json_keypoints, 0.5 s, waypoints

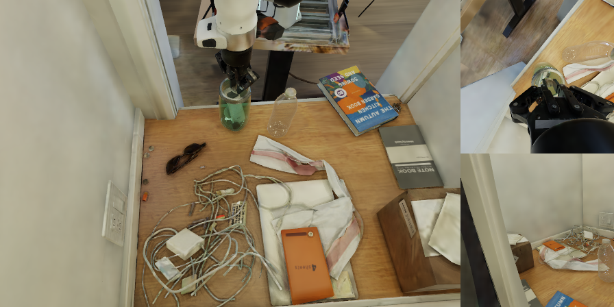R 476 -118 173, -2 2 -100, 64 77 0, 24. Camera 1009 -83 815, -45 -5 -89, -10 100 0
{"arm": {"points": [478.7, -120.1, 292.5, 462.5, -134.6, 172.4, 490.5, -100.6, 172.6]}}

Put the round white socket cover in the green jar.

{"arm": {"points": [479.4, -121.6, 278.7, 460.8, -142.7, 158.8, 496.0, -100.4, 158.5]}}
